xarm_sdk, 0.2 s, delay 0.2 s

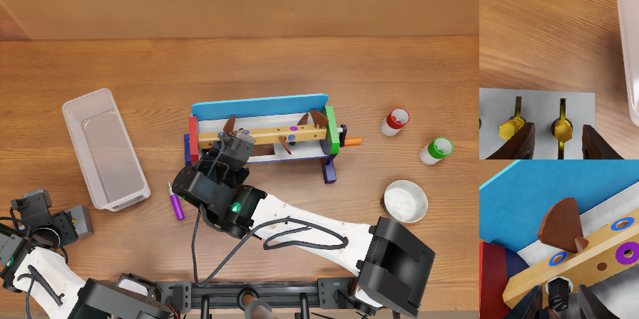R 313 75 192, 86 5 -50, -20 -88 -43, 28. L 175 454 100, 53 19 -82, 36 -93 1, 33. Camera 29 40 917, 33 -1 -94, -2 -100 1
right.set_servo_cartesian([312.8, 74.5, 192.3, -139.3, -48.7, -45.6])
right.set_gripper_position(243)
left.set_servo_cartesian([175.2, 454.1, 99.8, 179.2, -34.6, 21.3])
left.set_gripper_position(291)

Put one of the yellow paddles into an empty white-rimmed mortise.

right.set_servo_cartesian([312.8, 74.4, 192.5, -139.3, -48.7, -45.6])
right.set_gripper_position(50)
left.set_servo_cartesian([177.2, 452.1, 84.3, 179.5, -34.8, 20.8])
left.set_gripper_position(274)
